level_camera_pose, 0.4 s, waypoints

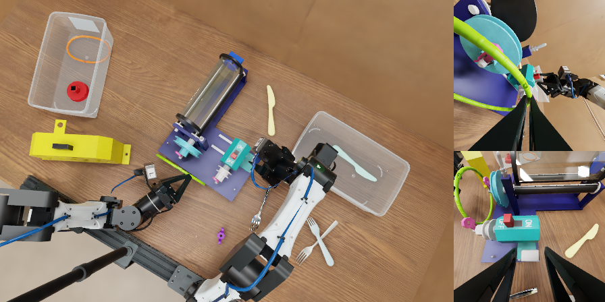R 86 841 117, -61 67 42, 57 1 82, 44. L -111 827 57, 78 15 61, 34 -92 -21, 6. Camera 959, 0 99 16, 100 0 0
R521710279439567542557501582044 L472707264578515561534408479006

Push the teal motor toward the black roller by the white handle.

R521710279439567542557501582045 L473705264578513561532408478000
